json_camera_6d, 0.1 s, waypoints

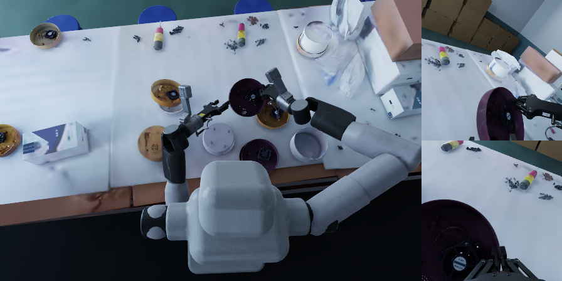R 228 -236 1074, -38 -51 77, 83 -55 5, 4. L 44 -156 1010, 66 -55 51, 71 22 -67, 54. Camera 1136, -2 -32 -95
{"right": {"position": [0.228, -0.236, 1.074], "rotation": [-0.398, -0.665, -0.632, 0.834, -0.549, 0.054], "gripper": 0.004}, "left": {"position": [0.044, -0.156, 1.010], "rotation": [-0.254, -0.806, -0.534, 0.706, 0.223, -0.672], "gripper": 0.054}}

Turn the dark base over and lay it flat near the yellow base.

{"right": {"position": [0.239, -0.231, 1.056], "rotation": [-0.501, -0.654, -0.566, 0.832, -0.545, -0.106], "gripper": 0.000}, "left": {"position": [0.062, -0.165, 1.009], "rotation": [-0.064, -0.782, -0.620, 0.834, 0.299, -0.464], "gripper": 0.041}}
